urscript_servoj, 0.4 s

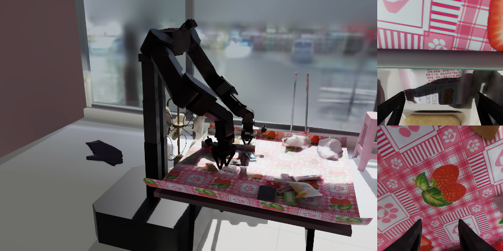R joints -59 46 104 -90 41 55 -13, 461 -289 97, -1 1 -100, 44 90 0, 42. L joints 28 -23 -62 74 59 50 -63, 493 176 27, -2 1 -100, 14 -99 -1, 82. Torso joints 100. Base. Camera 747 -1612 778, -30 89 -34, 95 32 0
servoj([-1.0359, 0.8041, 1.8177, -1.5776, 0.7120, 0.9533, -0.2337]) # right
rq_move(148) # right
servoj([0.4943, -0.4044, -1.0861, 1.2872, 1.0325, 0.8643, -1.1031]) # left
rq_move(45) # left
set_torso([0.100])
set_base([0.000, 0.000, 0.0000])

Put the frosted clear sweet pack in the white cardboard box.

rq_move(147) # right
servoj([0.5559, -0.4512, -1.1892, 1.4335, 0.9765, 0.8342, -1.2235]) # left
rq_move(28) # left
set_base([0.000, 0.000, 0.0002])
